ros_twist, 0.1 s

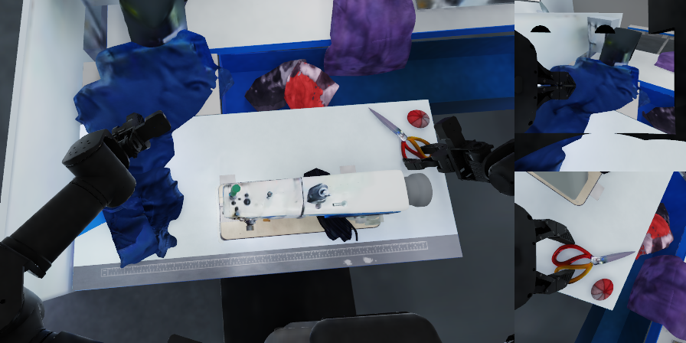R 449 -425 17, 30 15 -94, 46 -89 0, 68. L 598 434 134, 66 17 -73, -66 -34 -67, 0. Camera 240 121 948, 21 -3 -98, -8 -100 1

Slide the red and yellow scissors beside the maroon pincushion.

right_twist: {linear: {x: -0.008, y: -0.015, z: -0.001}, angular: {x: -0.01, y: -0.04, z: -0.14}}
right_gripper: {position: 0.040}
left_twist: {linear: {x: 0.000, y: 0.000, z: 0.000}, angular: {x: 0.00, y: 0.00, z: 0.00}}
left_gripper: {position: 0.000}
